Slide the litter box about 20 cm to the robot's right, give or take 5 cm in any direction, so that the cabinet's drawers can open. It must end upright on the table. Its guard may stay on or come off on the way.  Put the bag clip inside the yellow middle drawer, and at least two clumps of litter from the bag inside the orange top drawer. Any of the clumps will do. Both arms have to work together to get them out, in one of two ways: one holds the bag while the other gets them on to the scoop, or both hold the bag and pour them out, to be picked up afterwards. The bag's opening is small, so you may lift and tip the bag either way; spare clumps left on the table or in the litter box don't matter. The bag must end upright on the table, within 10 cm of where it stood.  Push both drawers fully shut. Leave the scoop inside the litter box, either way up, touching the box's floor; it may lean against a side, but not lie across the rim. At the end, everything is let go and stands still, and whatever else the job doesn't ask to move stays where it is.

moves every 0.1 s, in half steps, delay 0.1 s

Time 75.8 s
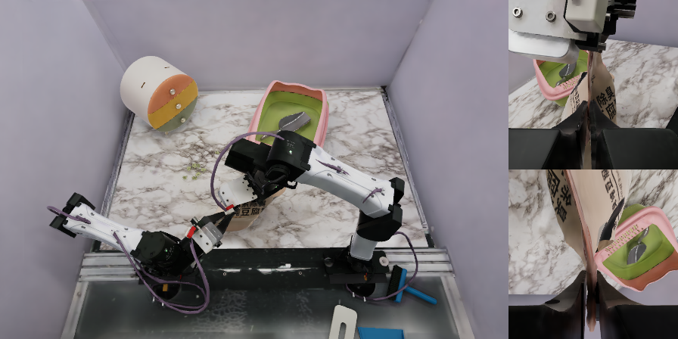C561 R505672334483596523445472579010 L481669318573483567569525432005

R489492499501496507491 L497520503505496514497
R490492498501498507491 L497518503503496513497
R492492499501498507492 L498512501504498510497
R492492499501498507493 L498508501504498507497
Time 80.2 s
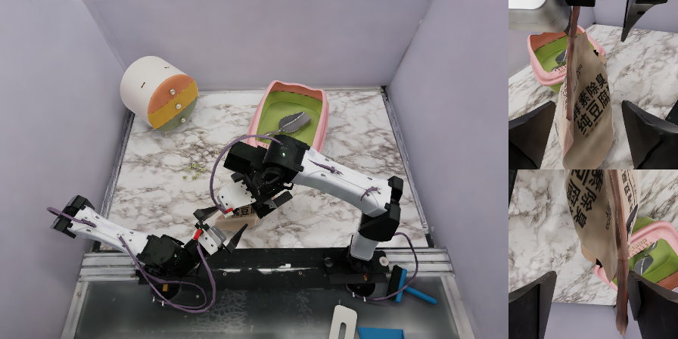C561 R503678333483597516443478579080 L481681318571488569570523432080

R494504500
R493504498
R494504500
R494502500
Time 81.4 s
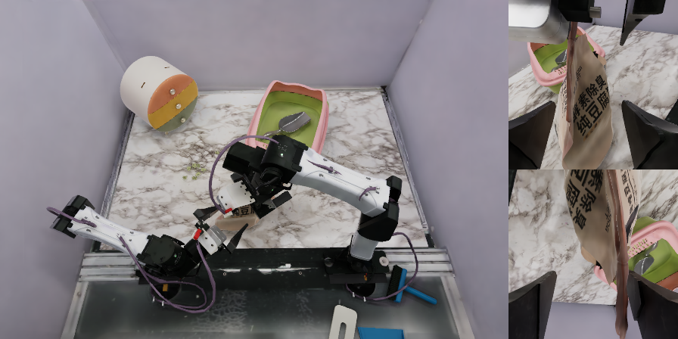C561 R503679333484597516443478579080 L481681318571487569570523432080

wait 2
R506482510502500506500 L498482504494498508500
R511466519508500512500 L498462507489496515500
R523442536513500521500 L488428516480490526500
R535418549518498527500 L476420524472484535500
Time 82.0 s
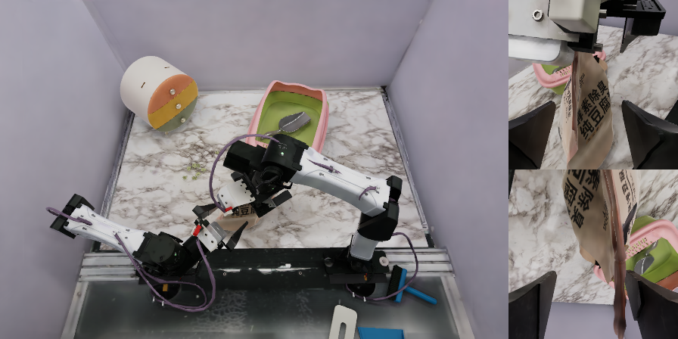C561 R504679335484597516444477580080 L481674319570490570570521432080

R558406558521498527500 L438436535476476537500
R575404562522496526500 L405462543482472537500
R580416558521494518500 L370476552486464533494
R576430551519492513500 L351470563491458526494
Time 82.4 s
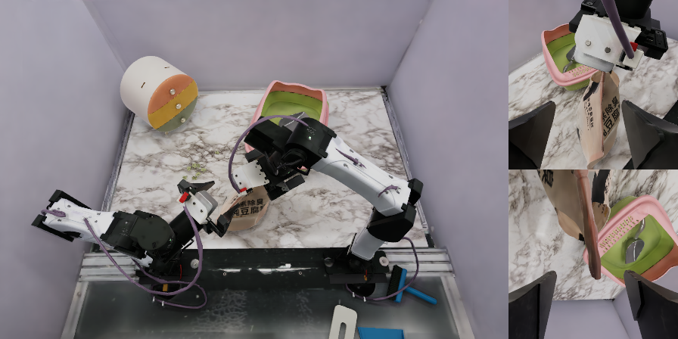C561 R514669346475593526451465580080 L472653324563505577576516437079

R556448534512490508500 L350468583493446519491
R541458520508488506500 L356472599493438517495
R522466504505488506500 L388500624492430515492
R513470494505488506500 L426516631488438511495
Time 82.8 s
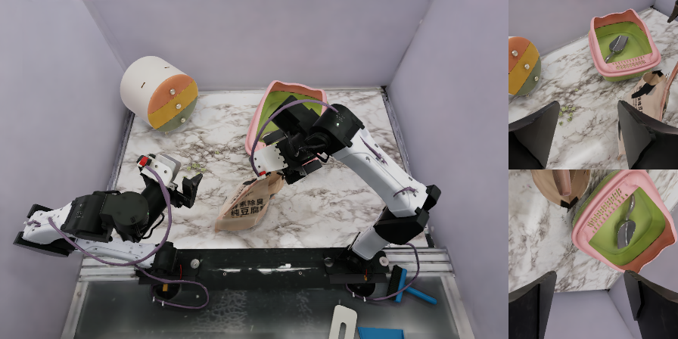C561 R521665353474592530452461578080 L450645337536510593592515463070

R505472488504490507500 L486540637489452502491
R505474488504492507500 L544562645489468499494
R507474486502494509500 L573586654490474495492
R507474486502494509500 L554588657494464490500
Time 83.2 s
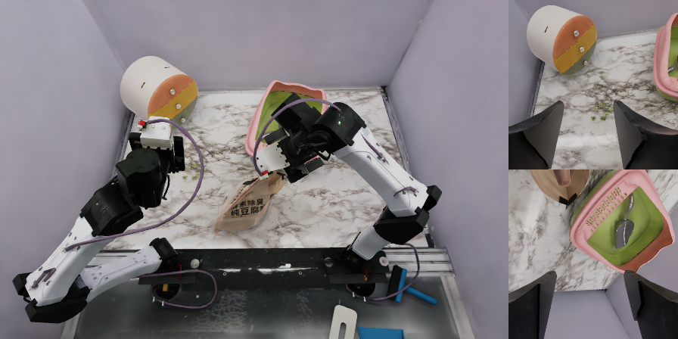C561 R522665353474592530449461577080 L441652360495519598598519501060

R505476488504496507500 L520574655503454482493
R502482490502496506500 L494560651509446477495
R502494496 L469554647515440474493
L456548644516438476500
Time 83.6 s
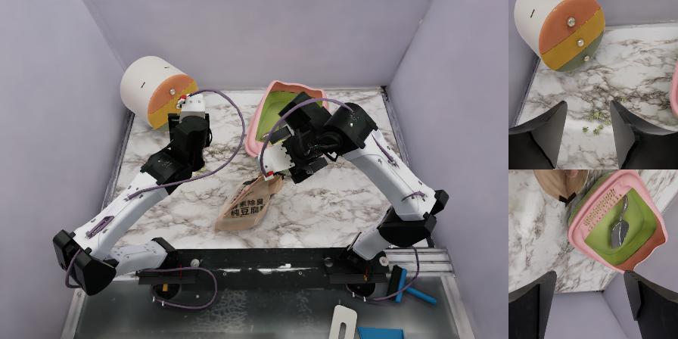C561 R523661351470590531450457575080 L444667382476526594596520520052

R497508503 L449542642520438477493
R497506503 L446538639523438477495
R497506503 L447544631523440480493
R497506503 L448550623520440483500
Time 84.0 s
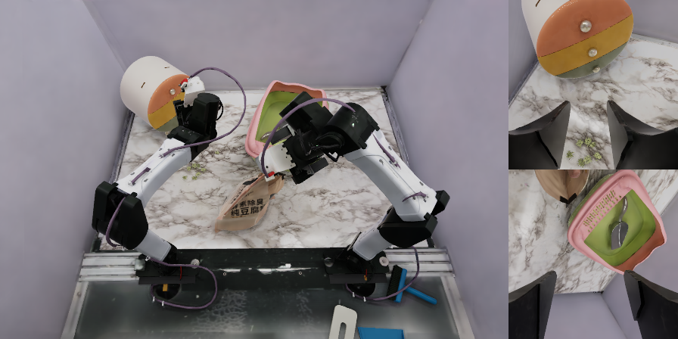C561 R523661351469590531449457575080 L438679404451527583587515547045

R497506503 L453546602518448487495
R498506504 L456542583515452490500
R498506504 L462532551510462494500
R497506503 L469522532507470496500
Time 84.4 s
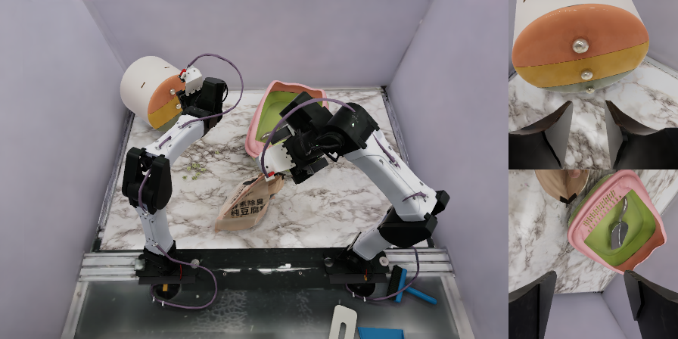C561 R523661351469590531449457575080 L433688423435526571575506566040

R497506503 L475512508504478499500
R498504501 L479504494503484500500
L482500489501488502500
L484500488501490502500
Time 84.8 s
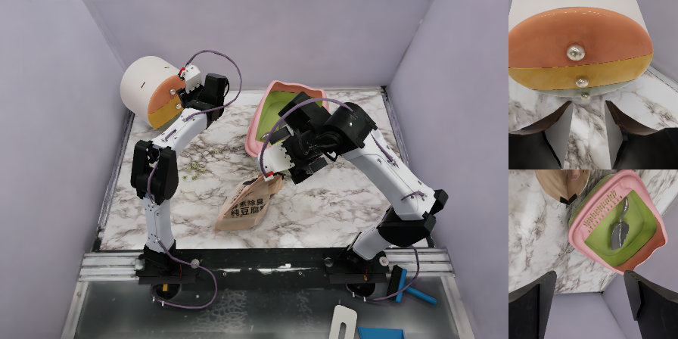C561 R523661351470590530449458575080 L432690427430526567570503571039

L485498489500492503500
L485498489500492503500
L486498491500492503500
L489498494501494502500
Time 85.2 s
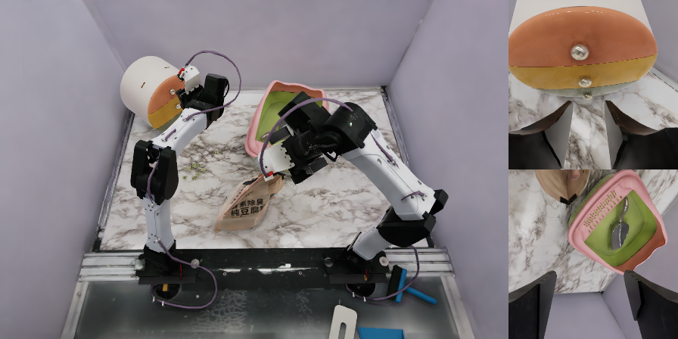C561 R523661351470590530449458575080 L431690426429526565568503573039

L495498497
hold
hold
hold
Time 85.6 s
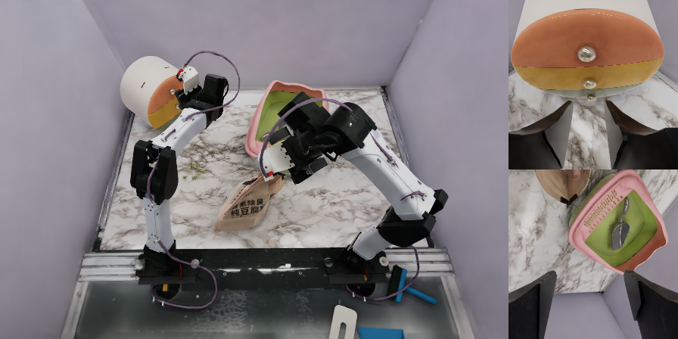C561 R523662351470591530449458575080 L429690425427525564566503575039

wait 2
L489494509
L478488517500504500500
L461480528
L452476539499506498500
L458478547499508498500
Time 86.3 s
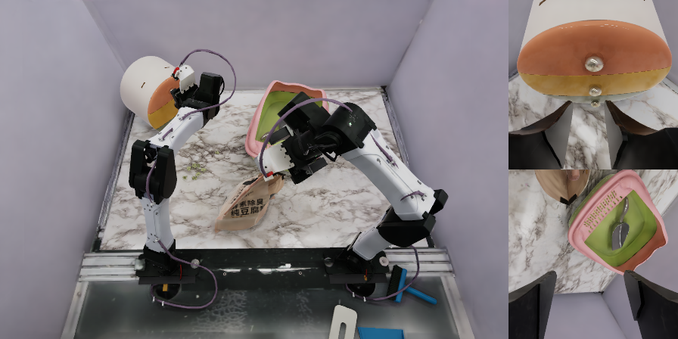C561 R522662351470590530449458575080 L425689426425524562565504576039

L470488550499510498500
L483506547497512500500
L490518540494514500500
L498518531496512498500
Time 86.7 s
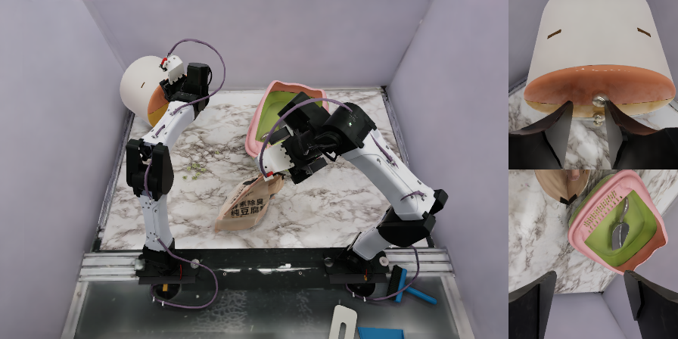C561 R522662351470590530449458575080 L418685432425524562564503576039

L498516525496510498500
L500512518497508500500
L503510516497508500500
L505508514497508500500
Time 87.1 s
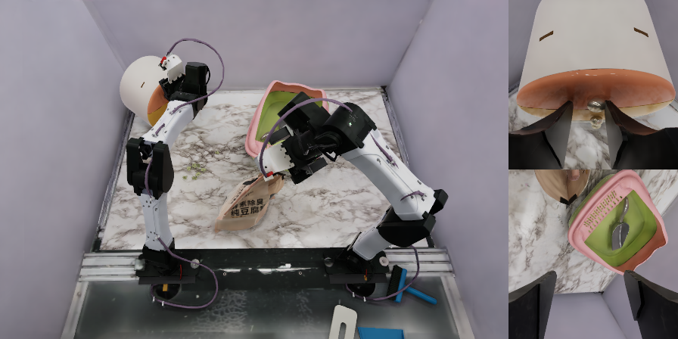C561 R522662351470590530449458575080 L417685433426524563565503576039

L505508514499508498500
L505508512499506498461
L506504510499506498461
L503502503500502500475
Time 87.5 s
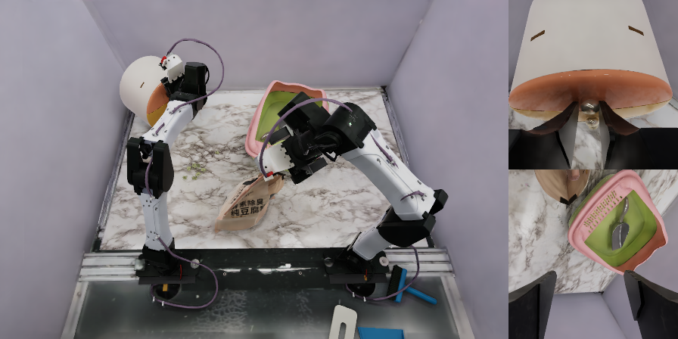C561 R522662351470590530449458575080 L417687435428525565567503574024

L503500500498502501480
L503500500498502501480
L503500500500502500480
L518500487
L533500474
L554502456
L568502438
L582502423
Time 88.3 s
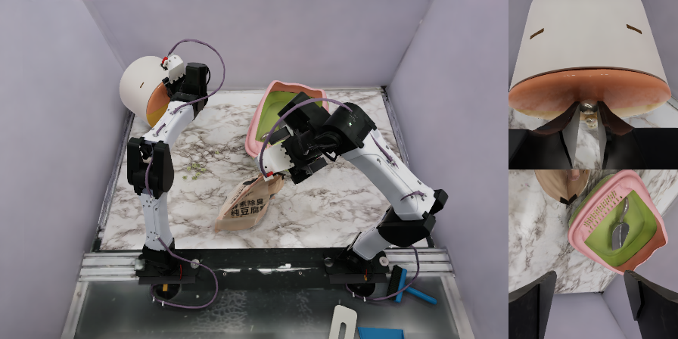C561 R522662351470590530449458575080 L420687432427524564567503574022

L588502418
L585502418
L584500417
L570500425
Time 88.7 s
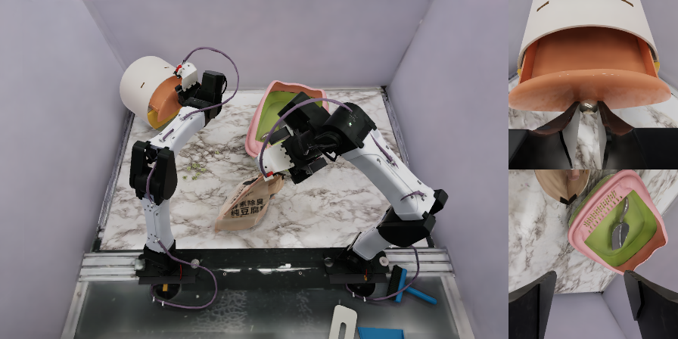C561 R522662351470590530449458575080 L430686425427523564566503575022

L560500432
L539500447
L524500461
L513500470
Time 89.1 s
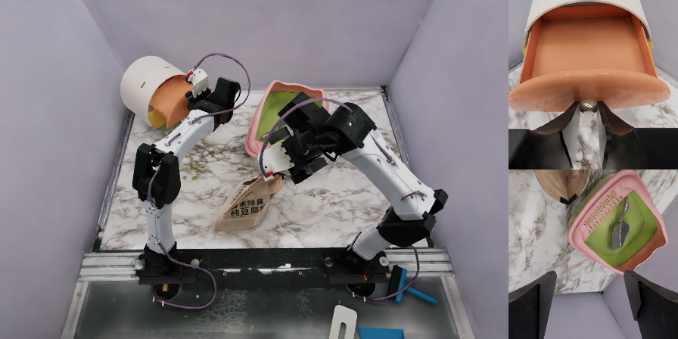C561 R522662352470590530449458575080 L438686419427523564567504575022

L509500474
L507500475
L507500478
L502500485
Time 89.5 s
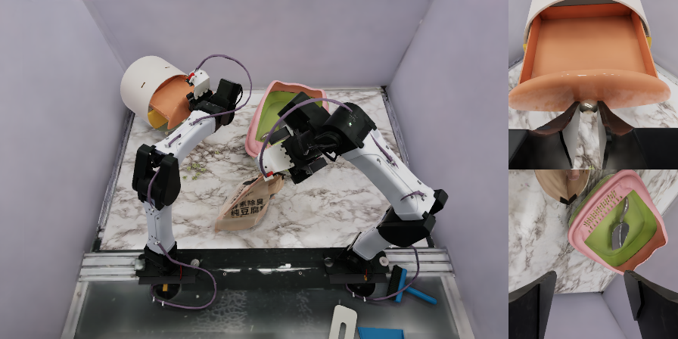C561 R522662352470590530449458575080 L439686416428524565568503573022

L496500493
L495500497
L493500498
L493500501
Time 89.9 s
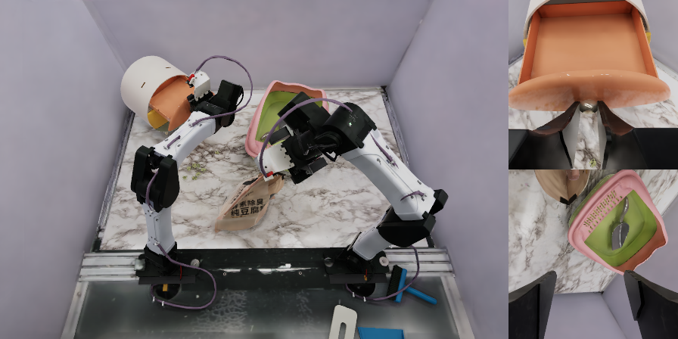C561 R522662352470590530449458575080 L440686415429525566568503573022

L493500501
L493498501
L494500500
L496500501
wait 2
L497500500500498503520
L497500500500498503520
L497498500500498503518
L498496501
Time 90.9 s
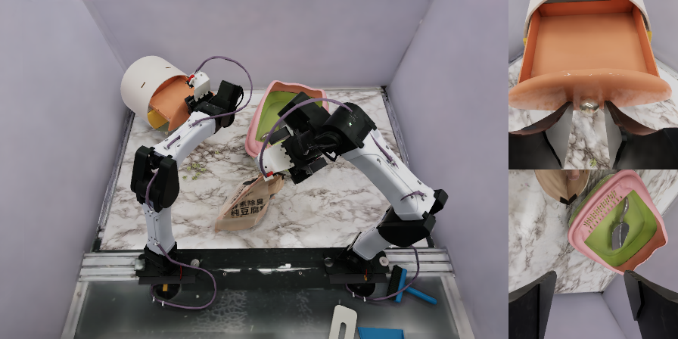C561 R522662352470590530449458575080 L440687415429526565568503573039

L498496501
L500496503
L500496503
L519496489
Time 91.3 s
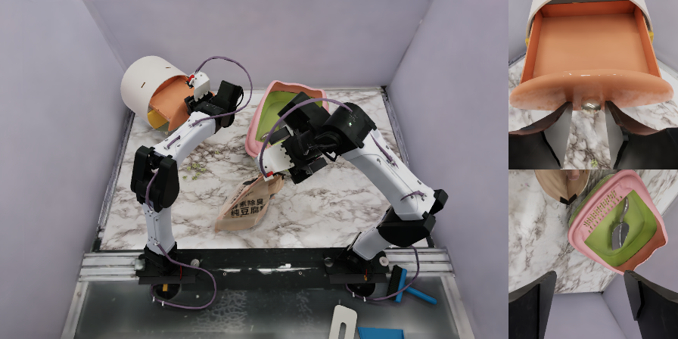C561 R522662352470590530449458575080 L440687415428525565568504573040

L537498476
L536512444479514494500
L534526420457528487500
L508540400436546481500
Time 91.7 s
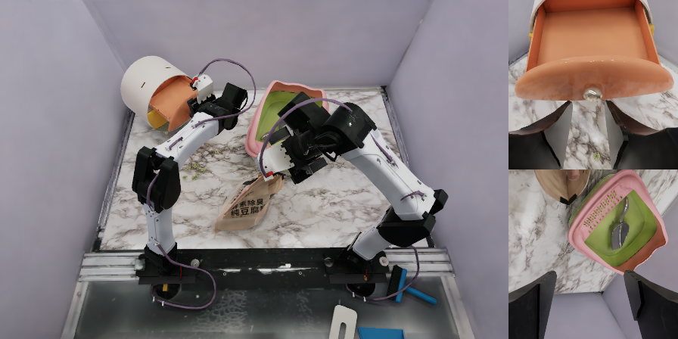C561 R522662352470590530449458575080 L443688411429527565569508572040

L488544386424560473500
L487542379423576469500
L490542382423586466500
L505550387431598467500
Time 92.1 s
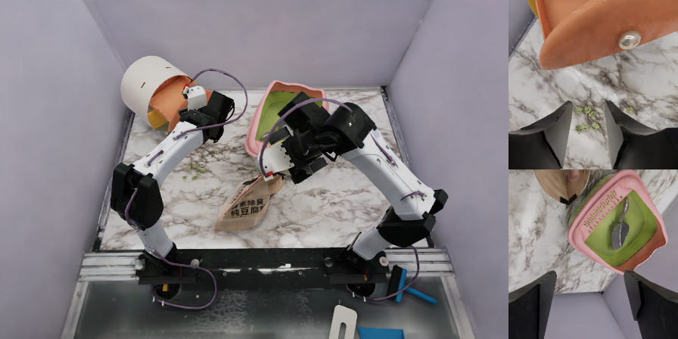C561 R522662352470590530449458575080 L437692392451557566586520546040

L522556388439608466500
L537556402454606466500
L543548418467598465500
L546534444480582467500
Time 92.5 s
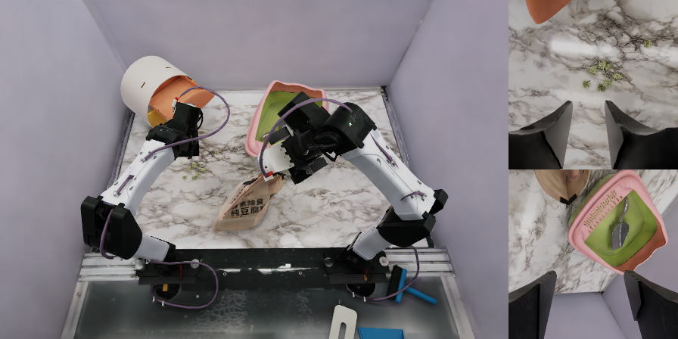C561 R522662352470590530449458575080 L434698378482577561598516510040

L548524464489568472500
L545512485497548479500
L539504496501534483500
L534496505504522486500
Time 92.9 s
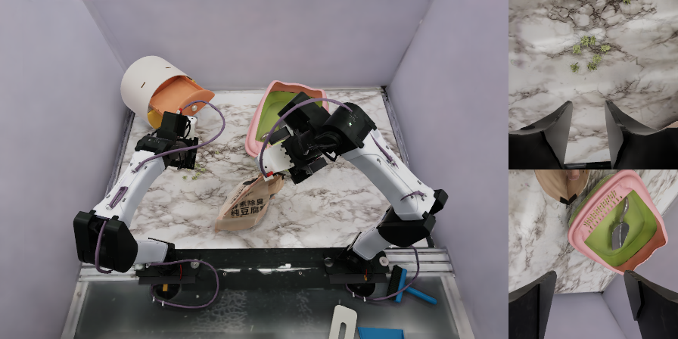C561 R522662352470590530449458575080 L436703371503584555598507484040

L526494509505516488500
L523494509505514488500
L523494509505512488500
L521494509505510490500
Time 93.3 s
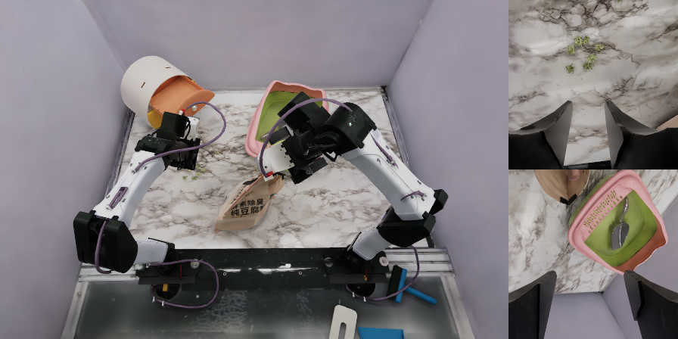C561 R522662352470590530449458575080 L438703371507584555598505479040

L515496505503506492500
L510498502502504496500
L504500499
hold
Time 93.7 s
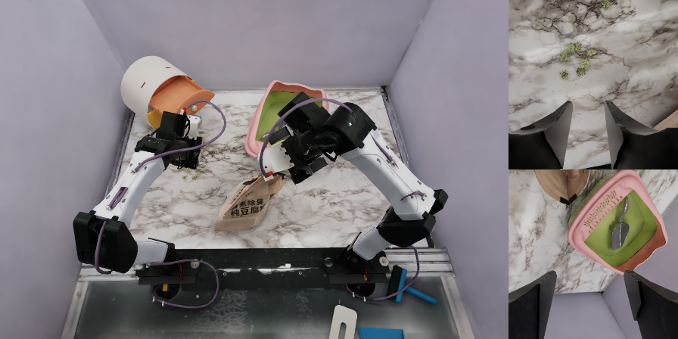C561 R522662352470590530449458575080 L440702372512582556597502476040

hold
hold
L496516493495508504500
L495532488491518508500
L487562482483538514500
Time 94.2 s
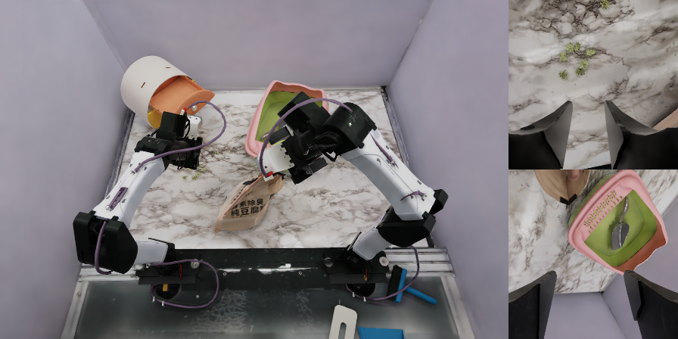C561 R522662352470590530449458575080 L440703372513582555597502474040

L481586482479554518500
L465608490475568517500
L452622499475578514500
L440600513481576506500
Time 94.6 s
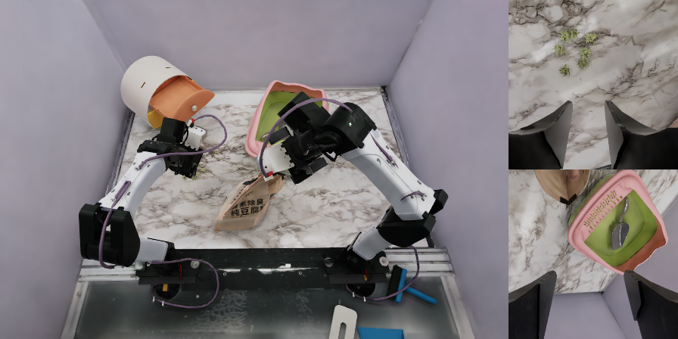C561 R522662352470590530449458575080 L436715369517589543588505453040

L436572524487572501500
L451540526495560497500
L467518529499550493500
L489498520502536493500
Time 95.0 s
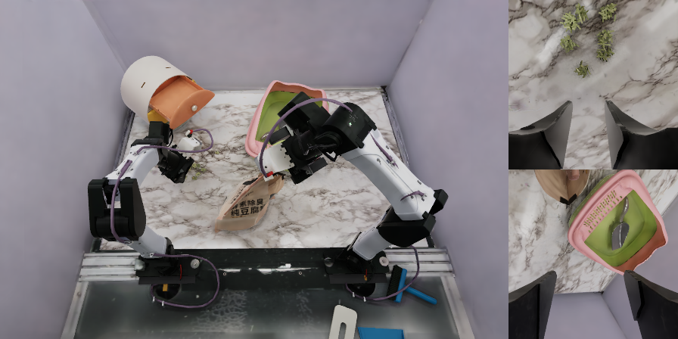C561 R522662352470590530449458575080 L424727372525592529572502431040

L502494509499524493500
L511496498495514494500
L510500494493508495500
L509500495493504495500
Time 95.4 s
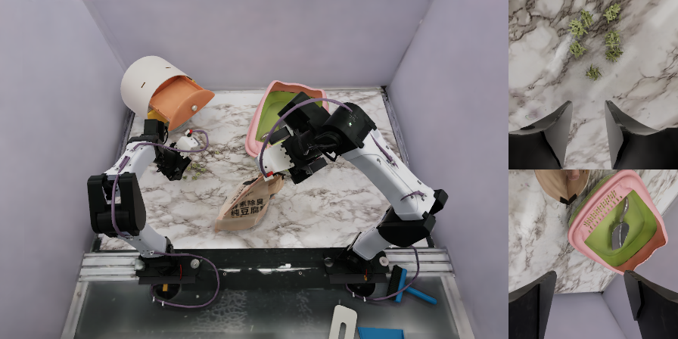C561 R522662352470590530449458575080 L423727375529591529564504423040

L509500495493504495500
L507500496493502495500
L506500495495502497500
L503502495
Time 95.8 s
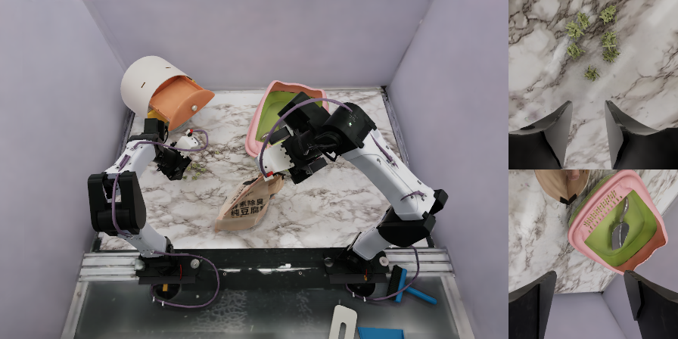C561 R522662352470590530449458575080 L424727375531591527563502422040

L502500496
hold
hold
hold
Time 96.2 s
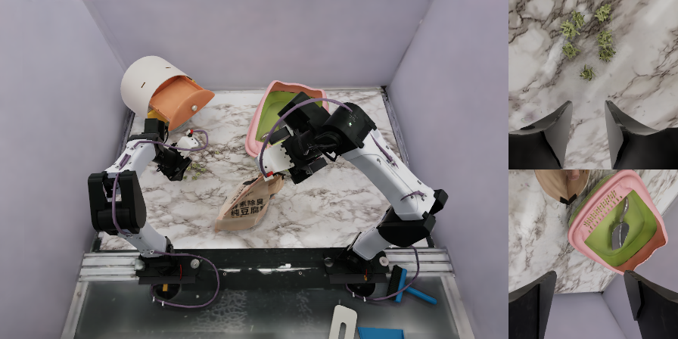C561 R522662352470590530449458575080 L424727374532591525563500422040

hold
L505514509
L510528515
L516546521
L519560525
L520556520
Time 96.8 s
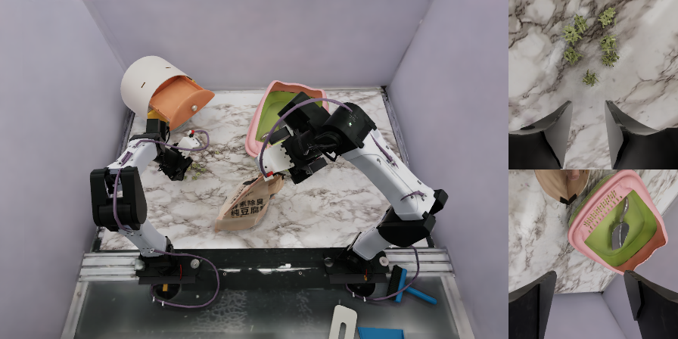C561 R522662352470590530449458575080 L425730376532591525562500422040

L516552512
L508536506
L504522502
L503516497
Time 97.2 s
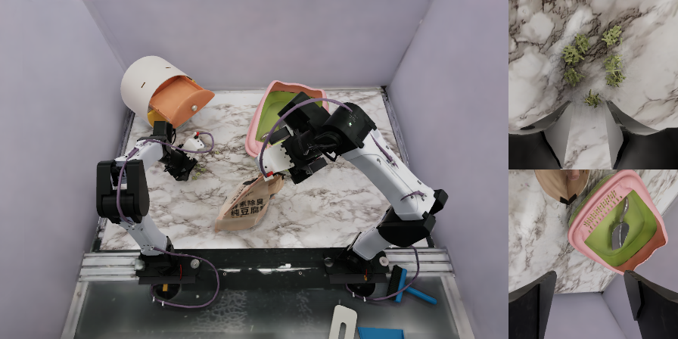C561 R522662352470590530449458575080 L427736379533591525561500421040

L502514493
L502516490497496503500
L501516489497496503500
L499514490
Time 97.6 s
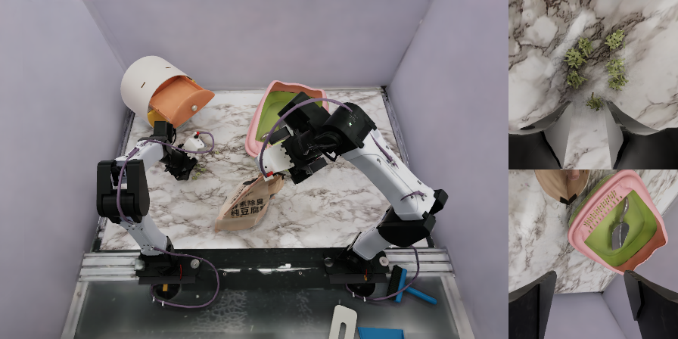C561 R522662352470590530449458575080 L428737379533591526562500422040

L498508494
L496502501
L496500501
hold
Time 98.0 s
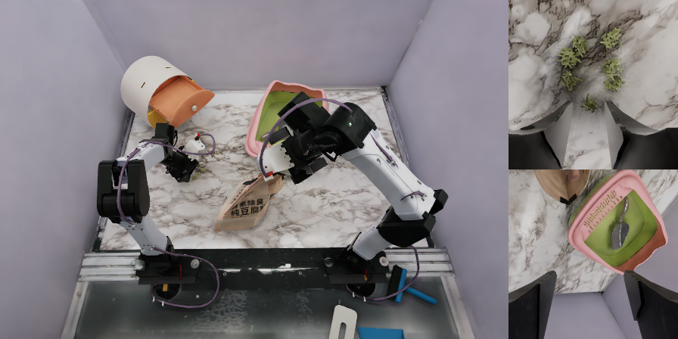C561 R522662352470590530449458575080 L428738378532591526563500422040

hold
hold
hold
hold
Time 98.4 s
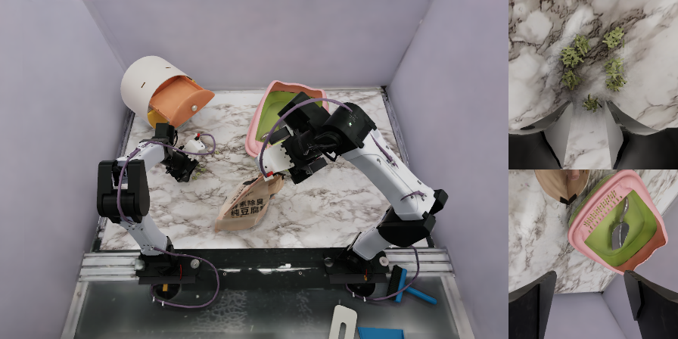C561 R522662352470590530449458575080 L427738378531591526563501423040

L500500500499500498460
L500500500499500498460
L500500500499500498475
L500500500500500500484
